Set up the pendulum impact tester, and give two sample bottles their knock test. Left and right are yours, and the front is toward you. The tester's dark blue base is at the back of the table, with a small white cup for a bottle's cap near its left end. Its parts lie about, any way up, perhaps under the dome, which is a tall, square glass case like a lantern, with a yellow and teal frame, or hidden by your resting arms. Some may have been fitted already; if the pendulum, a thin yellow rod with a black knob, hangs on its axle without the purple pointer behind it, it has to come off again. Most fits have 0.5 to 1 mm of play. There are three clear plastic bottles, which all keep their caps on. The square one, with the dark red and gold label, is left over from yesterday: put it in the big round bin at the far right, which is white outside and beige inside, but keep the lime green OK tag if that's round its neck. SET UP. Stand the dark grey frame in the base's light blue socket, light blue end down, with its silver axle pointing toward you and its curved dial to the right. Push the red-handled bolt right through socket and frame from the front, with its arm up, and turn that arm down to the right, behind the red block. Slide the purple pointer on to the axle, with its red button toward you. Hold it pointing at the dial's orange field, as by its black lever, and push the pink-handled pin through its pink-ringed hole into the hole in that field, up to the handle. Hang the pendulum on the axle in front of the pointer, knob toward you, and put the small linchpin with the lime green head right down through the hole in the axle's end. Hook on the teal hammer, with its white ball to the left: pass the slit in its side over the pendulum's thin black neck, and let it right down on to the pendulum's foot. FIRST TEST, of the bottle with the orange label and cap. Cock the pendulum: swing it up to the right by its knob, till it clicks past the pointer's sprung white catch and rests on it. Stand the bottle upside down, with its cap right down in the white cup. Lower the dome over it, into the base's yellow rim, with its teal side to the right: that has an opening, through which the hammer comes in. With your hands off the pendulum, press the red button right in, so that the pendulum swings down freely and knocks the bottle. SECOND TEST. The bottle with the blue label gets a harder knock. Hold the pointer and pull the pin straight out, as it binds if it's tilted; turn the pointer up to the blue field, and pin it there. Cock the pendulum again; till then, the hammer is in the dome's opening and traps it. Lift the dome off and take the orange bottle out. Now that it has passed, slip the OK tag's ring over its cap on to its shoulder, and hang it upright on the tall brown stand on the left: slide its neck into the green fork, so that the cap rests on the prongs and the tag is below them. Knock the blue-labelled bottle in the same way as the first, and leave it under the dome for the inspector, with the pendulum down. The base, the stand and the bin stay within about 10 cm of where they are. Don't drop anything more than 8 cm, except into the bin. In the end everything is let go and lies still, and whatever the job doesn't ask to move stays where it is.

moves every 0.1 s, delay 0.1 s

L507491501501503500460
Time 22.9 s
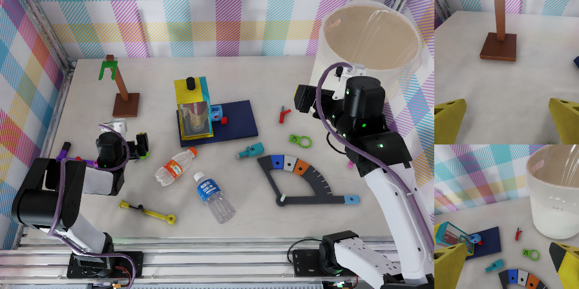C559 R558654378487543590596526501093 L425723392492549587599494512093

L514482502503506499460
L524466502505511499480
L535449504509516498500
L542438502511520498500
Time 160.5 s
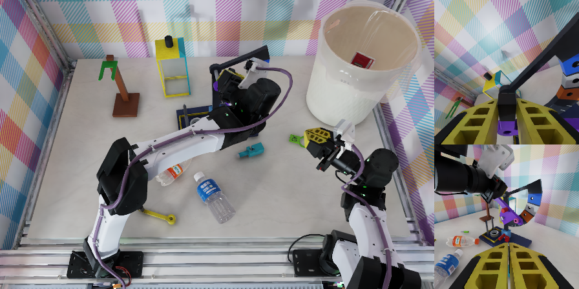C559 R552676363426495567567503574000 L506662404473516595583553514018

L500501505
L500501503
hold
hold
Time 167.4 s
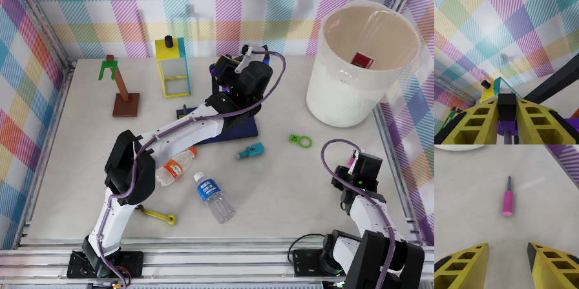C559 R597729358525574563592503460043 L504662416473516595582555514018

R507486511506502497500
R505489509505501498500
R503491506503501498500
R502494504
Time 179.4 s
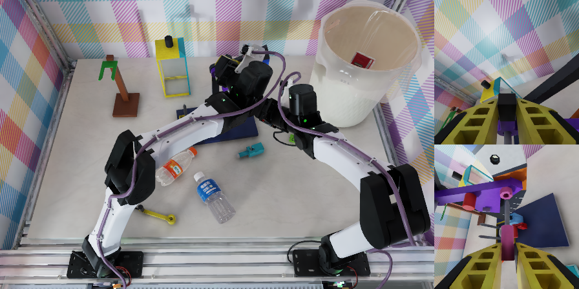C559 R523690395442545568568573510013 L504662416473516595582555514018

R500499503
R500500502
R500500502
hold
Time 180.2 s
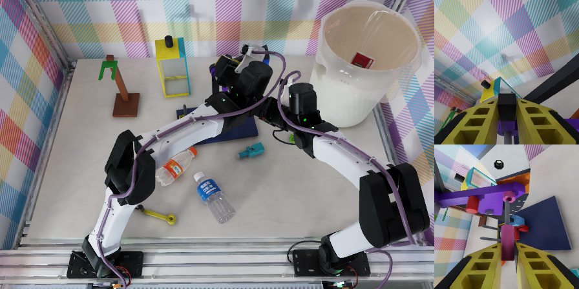C559 R523689396442544569568573511013 L504662416473516595582555514018

hold
R501502501
R503502503
R502501502
R503499502
R501497501
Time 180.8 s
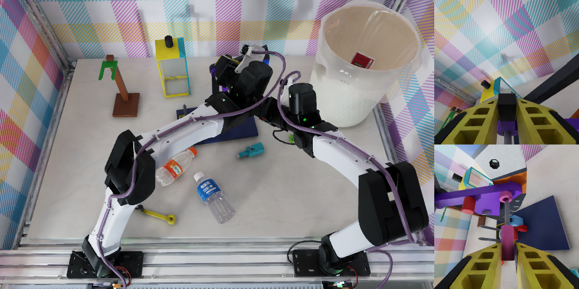C559 R523691396442544569568573510013 L504662416473516595582555514018

R501497501
R501497501
R501497501
R501497501
R501498501
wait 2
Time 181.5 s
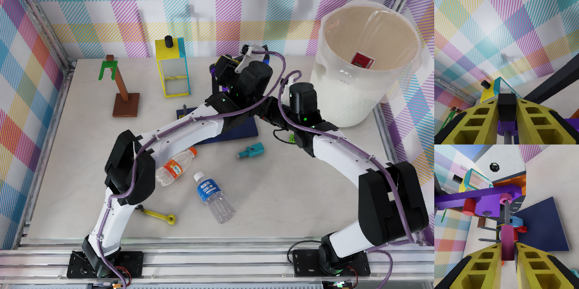C559 R523690396443544569568573510013 L504662416473516595582555514018

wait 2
R498499501
R498499503
R497500505
R497500507
R497500507
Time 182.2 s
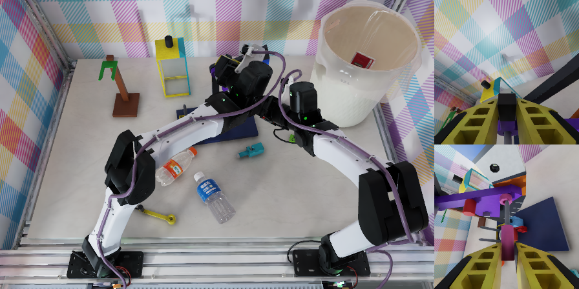C559 R523690397442544568567573510013 L504662416473516595582555514018

R499500505
R500499502
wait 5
R499499507
R498500512
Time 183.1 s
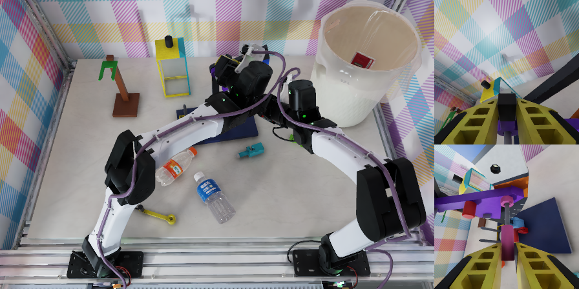C559 R522690398442544568567573510013 L504662416473516595582555514018

R497500515
R498499514
R500499512
R500499507
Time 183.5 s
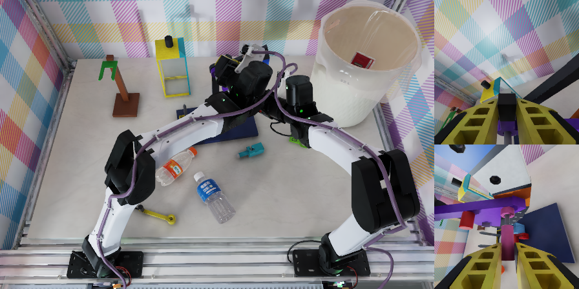C559 R521690403442544569568573510013 L504662416473516595582555514018

R501499506
R500500507
R500500509
R500500509
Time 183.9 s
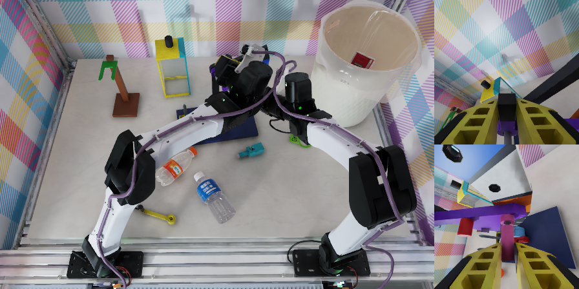C559 R521690405442544569568573510013 L504662416473516595582555514018

R501500505
R501500504
R501500504
R501500504
R501500504
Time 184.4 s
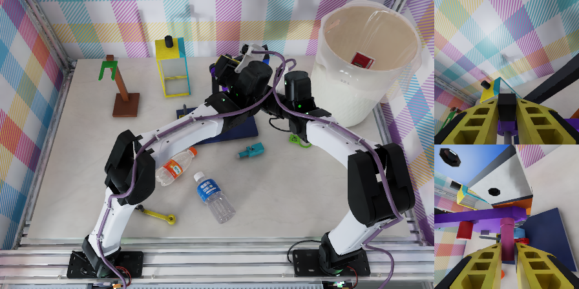C559 R521690406442544568568573510013 L504662416473516595583555514018

R501500504
R500500503
R500500503
R500500503
R500500503
R500500503
R500500503
R500500503
R500500503
R500500503
R500500503501501500540 L500500500500500500514
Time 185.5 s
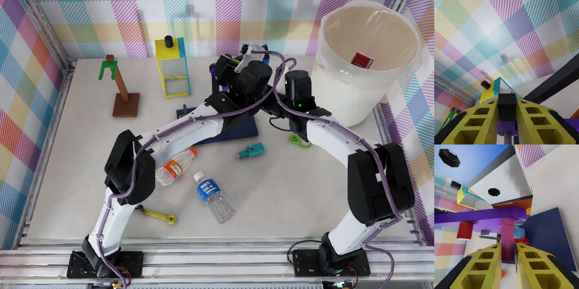C559 R521690406442544568568573510013 L504662416473516595583555514018

R500500503501501500540 L500500500500500500514
R501500502501501500534 L500500500500500500511
R502502499499501500507 L507503493498501503500
R502503498 L510505490497502504500
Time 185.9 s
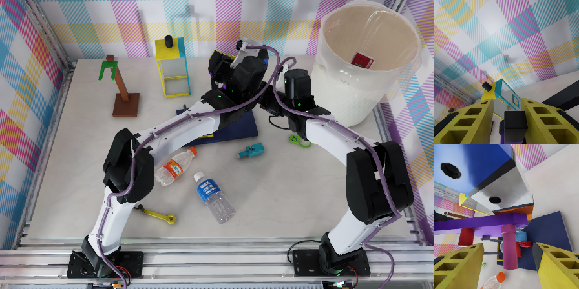C559 R521689407441542569567573512058 L502661419472515595584551516030

R502504497 L510505491497502504500
R502503498 L507505492497501504500
R502504497 L506504493498501504500
R501503497 L505504494498501503500
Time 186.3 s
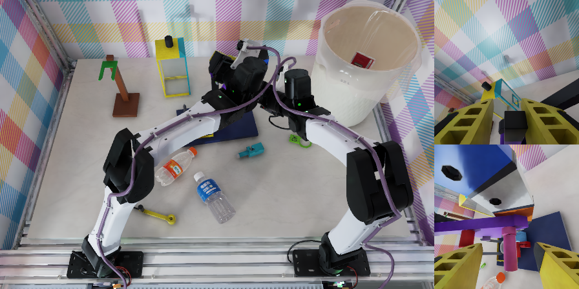C559 R521689407442542569567573512058 L503661418473516595584552515030

R501503497 L501504496498500503500
R501503497 L499503498499499503500
R501503497 L498501499
R501503497
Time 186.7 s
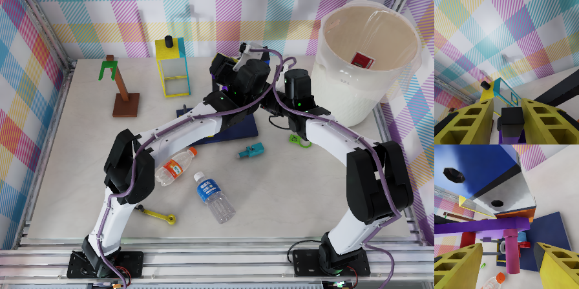C559 R521689407442543569567573512058 L503662418473516595583554514030

R501503497
R501503497
R501503497
R501502498
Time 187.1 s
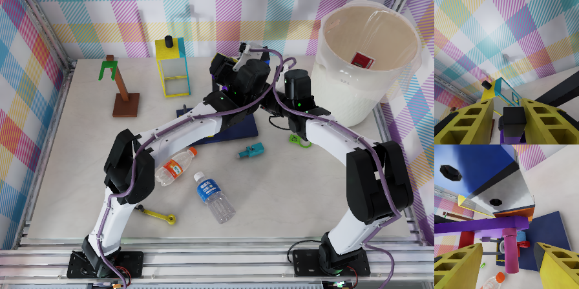C559 R521690407442543569567573511058 L503662417472516595583554515030

hold
hold
hold
hold
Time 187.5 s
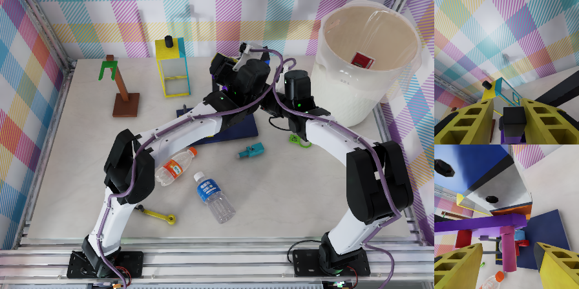C559 R521691407442544569568573510058 L503662417472516595582555515030

hold
R499498500
R504495494 L503500492500500499509
R508491489 L505498483500500499509
R513488484 L509496471499501499505
R515484481 L510493462
R515486479 L500484461496504502500
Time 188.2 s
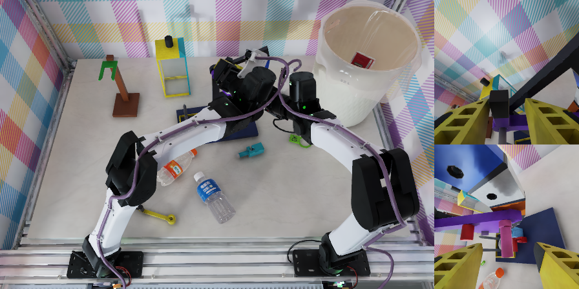C559 R526687403444543571568573509058 L507665411472516595581557514039

R514488477 L493480461491508507500
R506494483499496499500 L488480465487511511500
R500500490499495499500 L482481471485512512500
R495504495499495499500 L476487473483513514500
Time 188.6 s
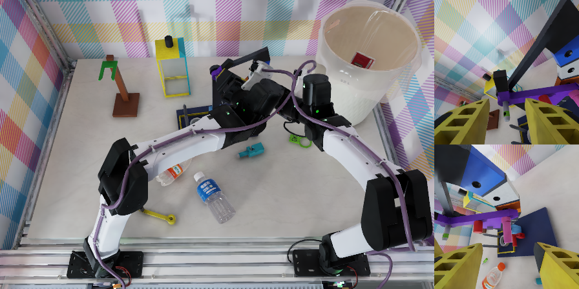C559 R531683399445543572567574508058 L507662401478523595576566502039

R494505496499495499500 L475494472481515517500
R495504497500495499500 L475499469480516518500
R495504497500495499500 L474501467479516518500
R495503498500496499500 L472502464479516517500
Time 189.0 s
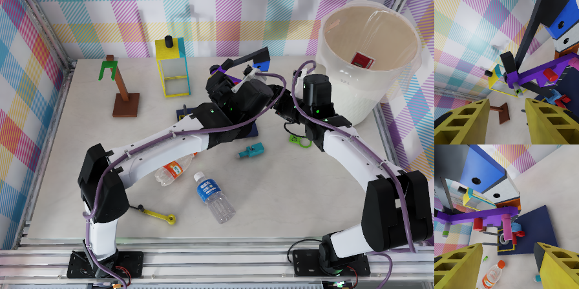C559 R530683398444543571567573509058 L501662394485535592563576482039

R497503499 L470504462479516517500
R498503500 L468507460478516517500
R498503501 L467510459478516517500
R499503501 L466515459477516516500
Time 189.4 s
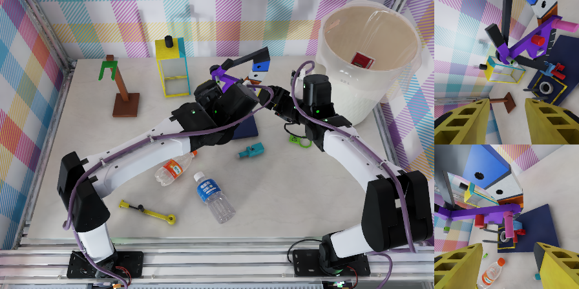C559 R529683397443543569568573510058 L493665384490550586546579460039

R499502501 L465520459476515516500
R499502501 L473514469482511511500
R499502501 L472516471483511510500
L470519469482511510500
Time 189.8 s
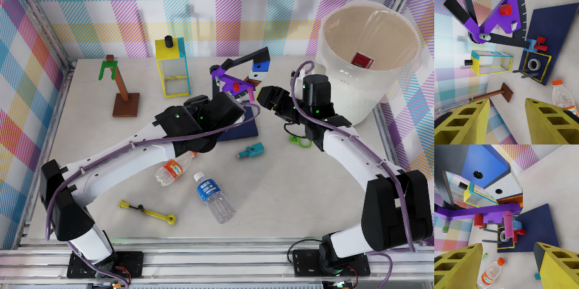C559 R529684397443544569568573510058 L487671375493563577529575441039

L472515473484509508500
L471515473484509508500
L469519473482509508500
L470519474483508507500
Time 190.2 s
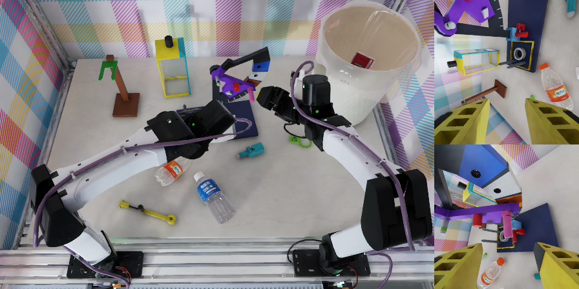C559 R529684397443544569568573510058 L482678368493573568516568429039

L470521473483509507500
L471524471482510506500
L472523472483509505500
L472524472482509504500
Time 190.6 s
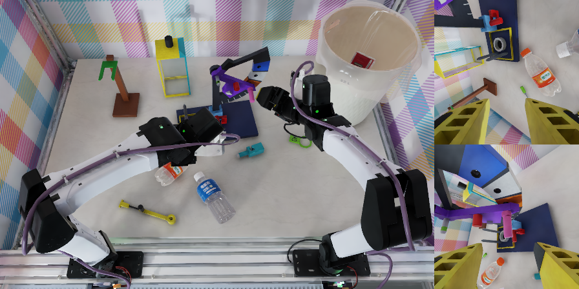C559 R529684397443544569568573510058 L475687362492582557504558418039

L473526471482509504500
L474526470482509503500
L476527468481509502500
L477527467481510501500
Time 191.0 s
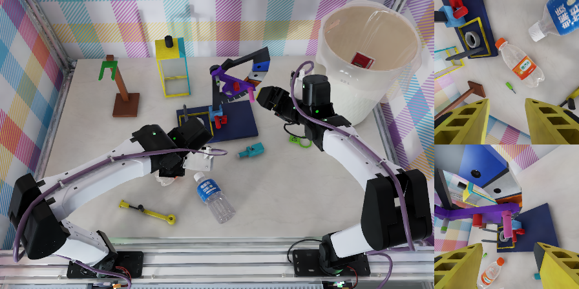C559 R529684397443544569568573510058 L469698355491589545494544411039

L477527467481510501500
L478526466481510499500
L480525465481509498500
L481525464481509497500
